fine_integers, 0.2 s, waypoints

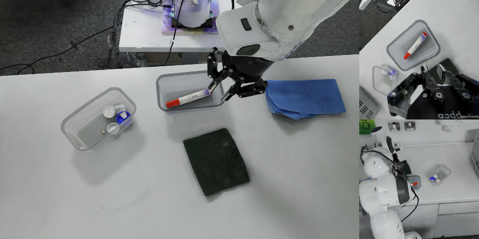R 556 29 124, -5 -29 -96, 48 83 -28, 29. Camera 845 -60 552, -46 0 -89, 0 100 0
55608,2918,12416,7737,29830,-4621,2924

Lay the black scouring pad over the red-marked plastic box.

59447,4978,11862,3888,30056,-6480,3002
